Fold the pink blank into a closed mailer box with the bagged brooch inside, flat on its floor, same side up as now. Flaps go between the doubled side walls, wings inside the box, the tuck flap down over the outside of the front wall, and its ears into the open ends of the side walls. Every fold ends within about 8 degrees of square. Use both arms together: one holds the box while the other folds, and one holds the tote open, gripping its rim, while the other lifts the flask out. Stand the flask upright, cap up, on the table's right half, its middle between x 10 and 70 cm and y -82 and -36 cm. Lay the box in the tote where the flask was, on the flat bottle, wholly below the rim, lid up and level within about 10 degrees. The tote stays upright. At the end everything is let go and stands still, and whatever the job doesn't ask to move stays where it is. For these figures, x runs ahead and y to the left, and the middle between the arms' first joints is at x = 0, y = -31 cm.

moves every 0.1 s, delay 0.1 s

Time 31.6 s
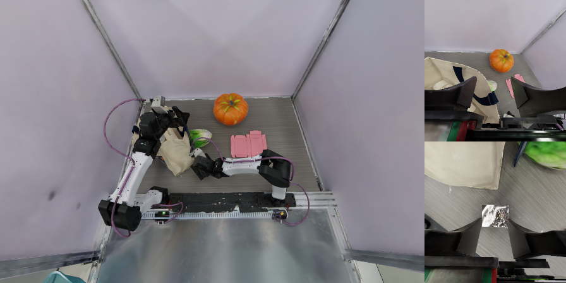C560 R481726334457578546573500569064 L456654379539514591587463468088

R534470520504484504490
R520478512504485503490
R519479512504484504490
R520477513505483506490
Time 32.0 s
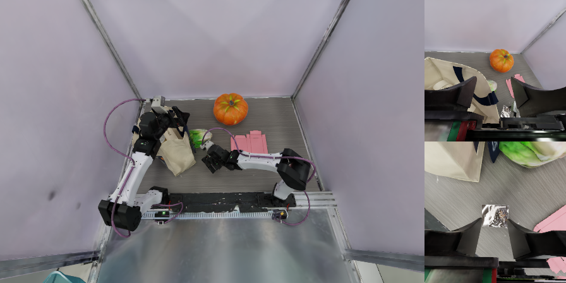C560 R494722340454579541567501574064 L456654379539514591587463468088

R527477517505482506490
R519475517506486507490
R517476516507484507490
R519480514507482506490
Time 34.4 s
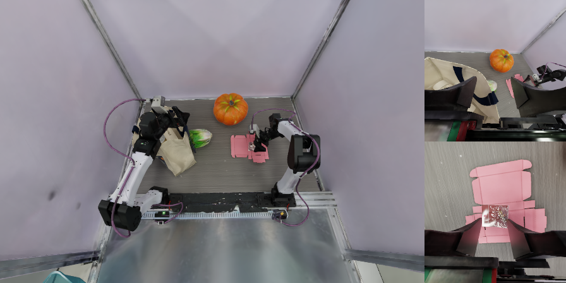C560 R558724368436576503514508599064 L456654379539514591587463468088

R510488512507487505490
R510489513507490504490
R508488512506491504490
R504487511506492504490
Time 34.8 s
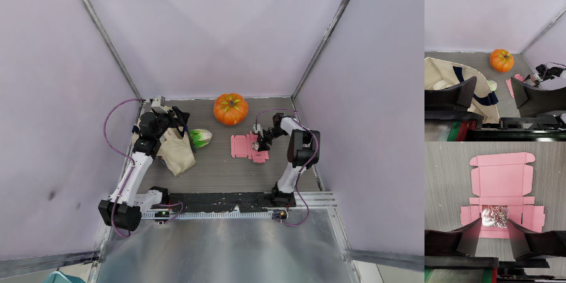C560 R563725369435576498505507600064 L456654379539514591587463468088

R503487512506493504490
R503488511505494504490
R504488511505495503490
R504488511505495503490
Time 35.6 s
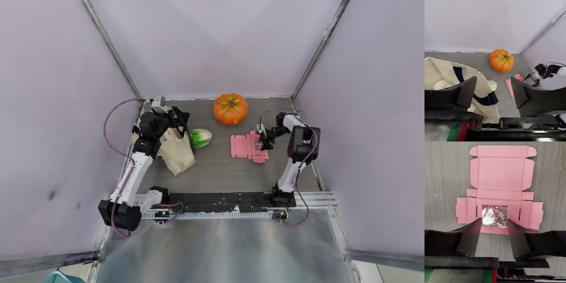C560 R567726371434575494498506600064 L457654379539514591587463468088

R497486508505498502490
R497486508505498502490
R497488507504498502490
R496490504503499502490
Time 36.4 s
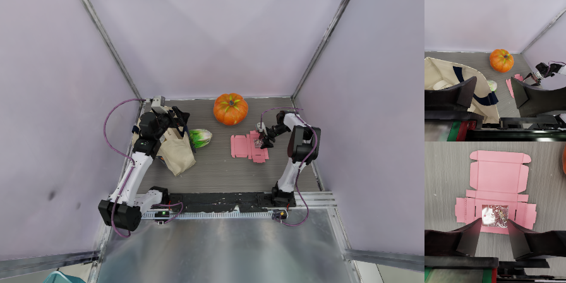C560 R567724373432573495496503600064 L457654379539514591587463468088

R499498501
R500498501
R500498501
R501498501
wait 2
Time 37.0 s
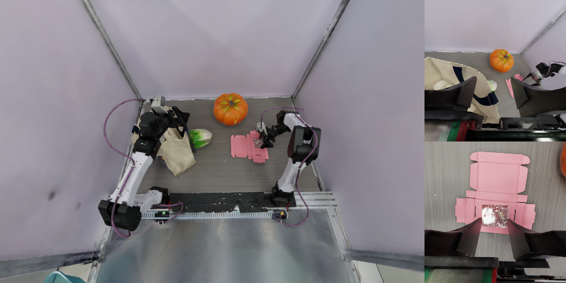C560 R566723373432573496496502600064 L457654379539514591587463468088

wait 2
R500509499500502500490
R500516499
R499521498500504500490
R499522496499504500490
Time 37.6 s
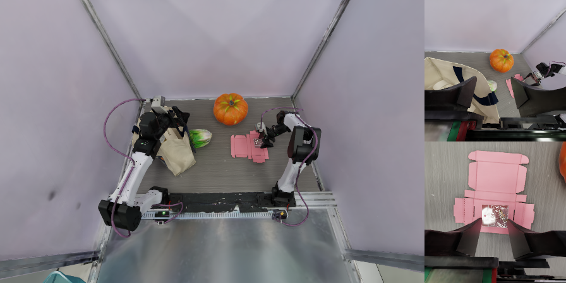C560 R566724373432574497496501600064 L457654379539514591587463468088

R499520497499504500490
R500516500
R499515500
R499516498
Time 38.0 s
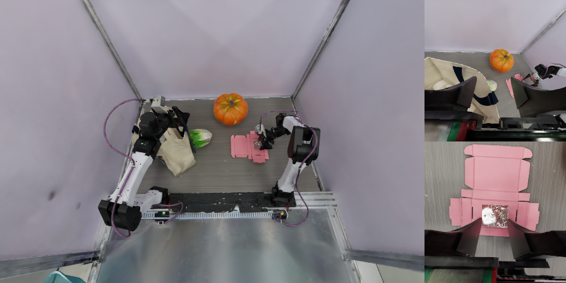C560 R566728373433574499499500600064 L457654379539514591587463468088

R499518496497501501490
R499519495497501501490
R499517495496501501490
R499517493496501501490
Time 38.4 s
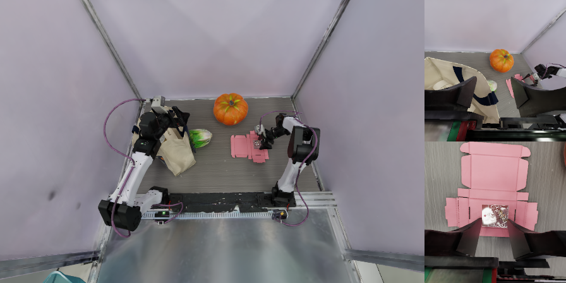C560 R567729374433574501499498600064 L457654379539514591587463468088

R499516493495501501490
R498516492495501501490
R498516492495501501490
R498516492495501501490
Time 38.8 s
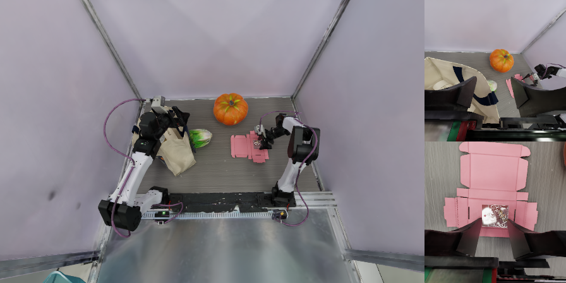C560 R566729374433574501499498600064 L457654379539514591587463468088

R499514493495501501490
R500509496497501500490
R500505498
R500505498
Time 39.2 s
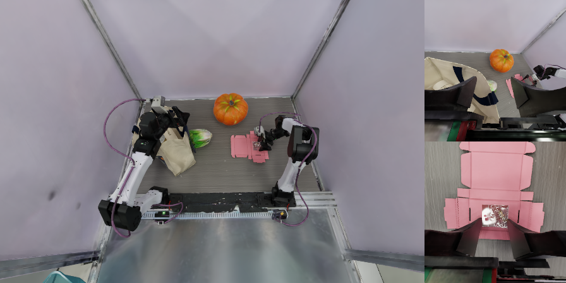C560 R566732373432573500500500600064 L457654379539514591587463468088

R500503498 L515501498500503502490
R501500498 L530502495500506504490
R501498498 L543502494501508505493
R501498498 L530501497501505505500
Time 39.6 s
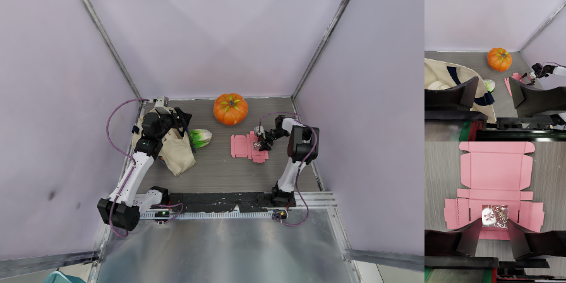C560 R566732373432573500500501600064 L462655378544515589586464464079

R501498498499500500514 L527499499502503505491
R501498498 L528496500504503505491
R501498498 L537497498504505506493
R500498498499499499489 L529496499504505505500
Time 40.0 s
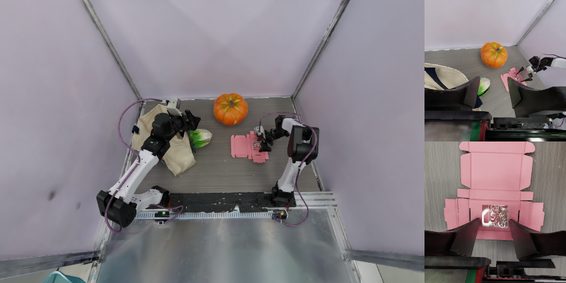C560 R566732373432573500500501600076 L474659375550519585584467458071

R500498498 L527496501505504504491
R501498498499499499504 L528495501506504504491
R502498498499500499511 L538497499506506504494
R502498499499500499509 L531495499506505503500
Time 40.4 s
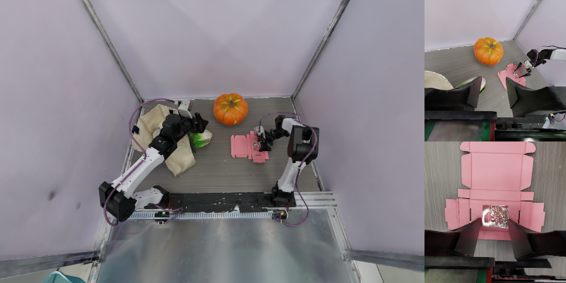C560 R566732372432573499501502600072 L484662373555522581583472451062

R502494503 L529496501506504503491
R501488503 L529496502506504503491
R501483503 L538500501506505503494
R502484503 L530499500505504502500
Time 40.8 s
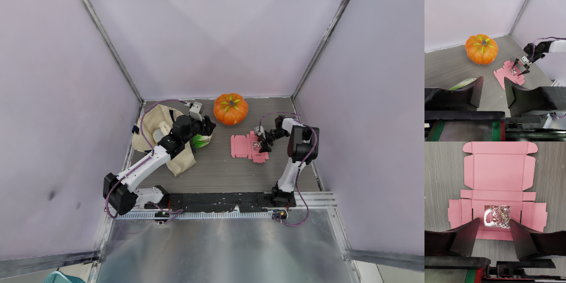C560 R566731372431573498501504600076 L494666372560524577580476445054

R504482504501502499500 L529501500505504502492
R505480504501504498500 L529499501506504502492
R505477505500506498500 L538503500506506502494
R505478507502505498500 L531501500505505502500
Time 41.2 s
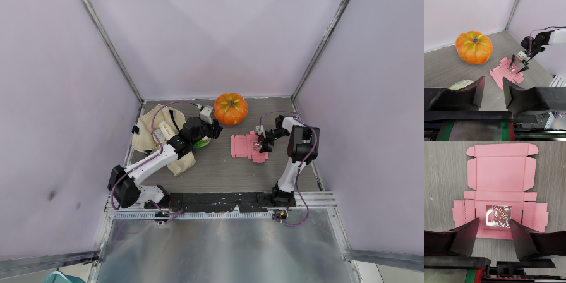C560 R566730371431572496502507600076 L504671370563526573577479440046

R506479507501508497495 L530503500505505501492
R507482507499511496495 L531501501506505501492
R507484507498514496495 L538504501507506501494
R507486507499512496500 L531502500506505501500
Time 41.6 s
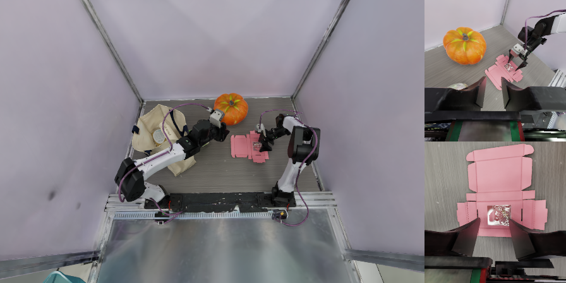C560 R566727370431573497508512599072 L514677369567529568574483435039

R509488508499512495495 L530505500505505501492
R510491508499513494495 L530504501505505500492
R511492507498515494500 L538507500506506500494
R511492508500512494500 L531505500505505500500
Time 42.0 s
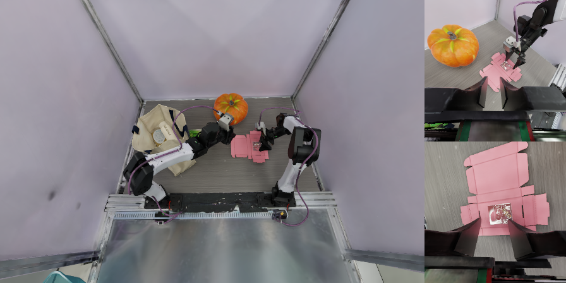C560 R566726370432574500519518596067 L523683367570531564570486430031

R511492506500513494495 L530507500505505501493
R511494505499514494495 L531505501505505500493
R511495504497515494500 L538508500506506500495
R511495505499512495500 L530507499505505500500
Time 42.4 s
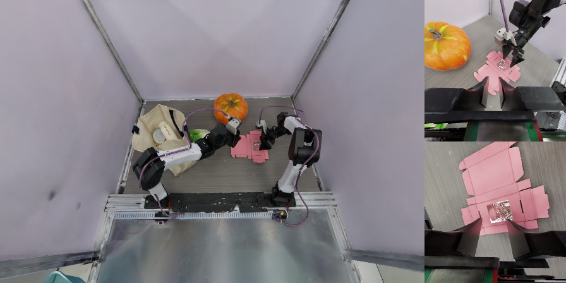C560 R567726371435576503531523592063 L531690366573533560566489426025

R511495505499513495495 L529511498504505500493
R511495505498514494495 L530510500504505500493
R512495505498515494500 L537512500505506500495
R510494506500512494500 L530509499504505500500
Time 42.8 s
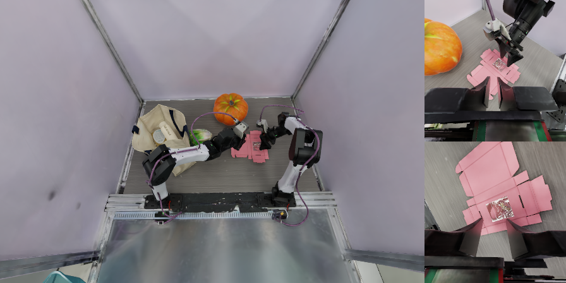C560 R568726371437577506542528586059 L539697365575535556563491422019

R511494505499513494495 L529512497504506500493
R511495505499514494495 L530512498504506500493
R512495505498515493500 L537515498505507499495
R511495505500512494500 L530511497504506499500
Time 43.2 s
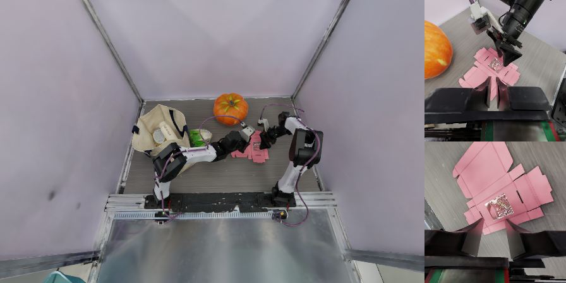C560 R569726370439579508552532579054 L547705364576537553559494420012

R512494506499513494495 L529515495503507500495
R512494505499514494495 L531514496503507500495
R513494505498516493500 L538516497504508499500
R511494506500512494500 L530513495503507499500
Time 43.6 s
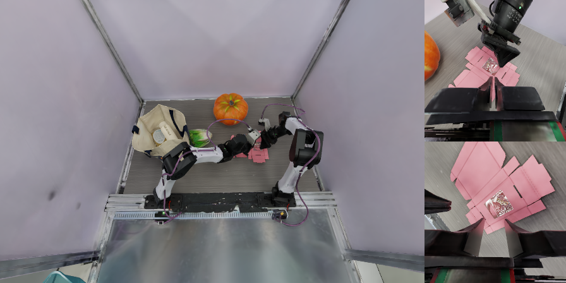C560 R570726370442581509561536571050 L555713363577539550555496417005

R511494506500513494495 L528518493503507500495
R511495506499513494495 L527515495503507500495
R512495506499513494500 L531512497503507499500
R512495506500512494500 L528514496503507500500
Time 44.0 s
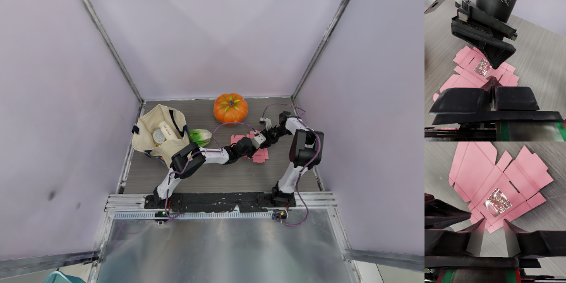C560 R571726370445583510569538561046 L562721362579541546551498414000

R511494507502509494500 L520508495502505499500
R512494507500513493494 L513501497502504499500
R513494507498517493494 L509495498502503498500
R515494507495521492492 L509492499502502498500
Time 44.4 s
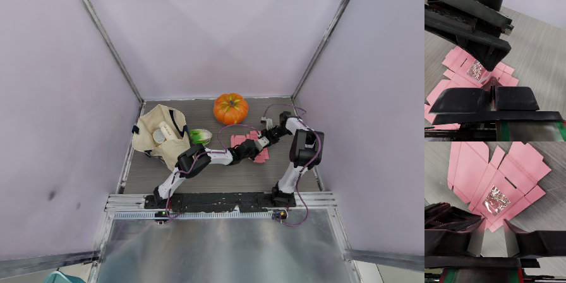C560 R572726369448585510575540552043 L566726361580542544548499412000

R516494507494524492495 L508492499502502498500
R517494507494525491492 L508493499502502498500
R517494508494526491495 L506495499501502498500
R517494509494526491492 L504499498
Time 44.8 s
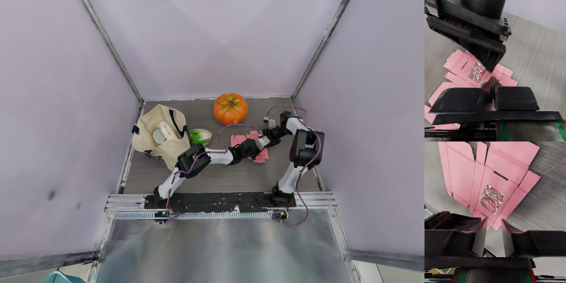C560 R574727368453588510585542531034 L567724361581540543548500412000

R517494510494526491495 L502501499
R516496510496521491493
R515499511498517492500
R514501512500514493500
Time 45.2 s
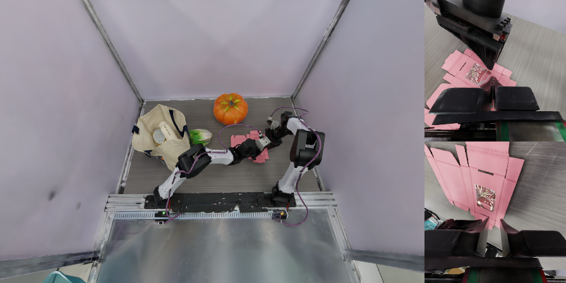C560 R575727368459591509591540508026 L568724361581540542547499411000

R514503512500512493500 L500498500
R513503512501509494500
R511503511502506494500
R511502511503504494500
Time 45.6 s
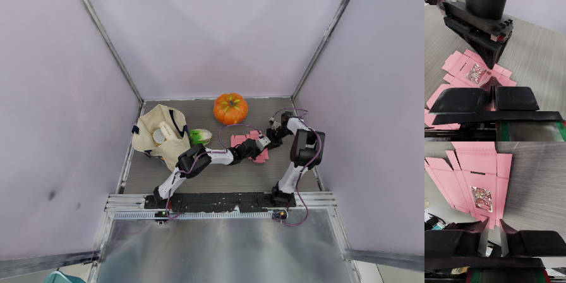C560 R576728367462592508592538497025 L568724361581540542546499411000

R511500512504503495500
R510500511505502495500
R510500511505501495500
R509500510504501496500
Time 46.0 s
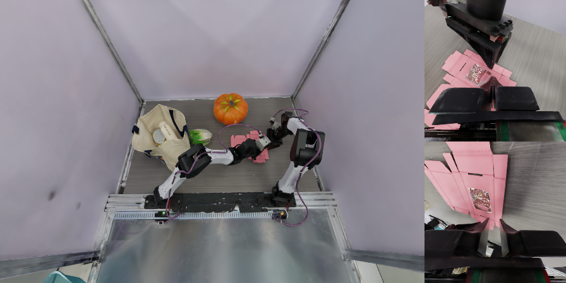C560 R577728368464593509593537495025 L568724361582539542546499411000

R506499508503501497500
R504498505502501498500
R502497504
R500497503
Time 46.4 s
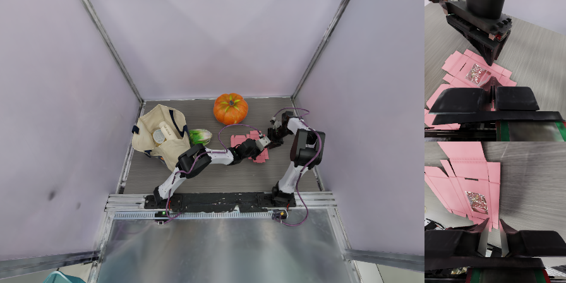C560 R579729369467594511594534495025 L568724361582539542546499411000

R500497502
R499498501
hold
hold
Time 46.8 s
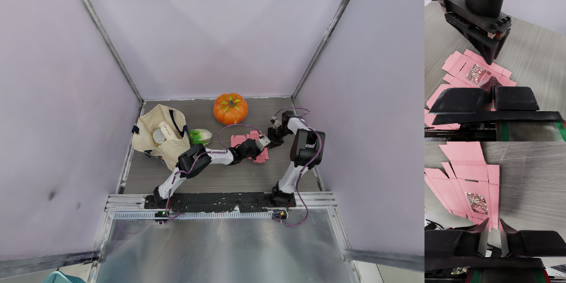C560 R579728370467594512594534495025 L568724361582539542546499411000

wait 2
R499505502 L501508500
R499510503501499500500 L502515500
R499511503 L503516499
R498512502 L503523499
R498513498 L502526499
R497514496497499501500 L501525500
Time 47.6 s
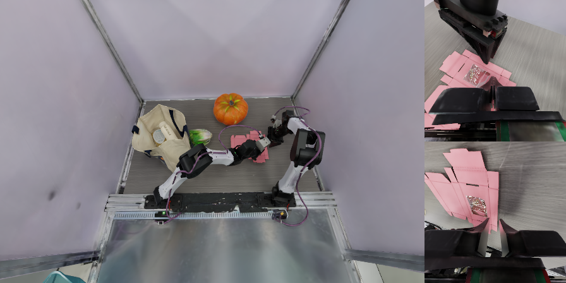C560 R579729372468593515594533496025 L569726360582538542546499411000

R498514494497499501500 L501521501
R497515494497499501500 L501518501
R497516493497499501500 L501518501
R497516492496499501500 L500518501
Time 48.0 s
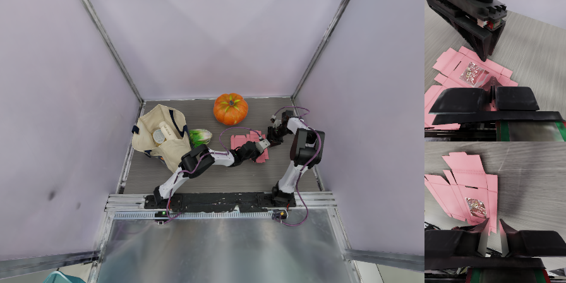C560 R580730373468593516594533496025 L569730360582539542546499411000

R496515491496499501500 L500519501
R496514489495499501500 L499517501
R496513489496499501500 L499514501
R496512489496499501500 L499513500
